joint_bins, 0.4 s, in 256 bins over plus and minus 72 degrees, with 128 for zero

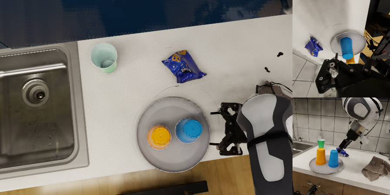R joints -4 13 -30 -130 41 122 -142, 453 -183 143, 12 48 -87, -98 22 -1, 87. Camera 441 23 907, 18 -3 -98, -14 -99 0

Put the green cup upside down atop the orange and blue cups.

145 119 140 120 88 151 167 254
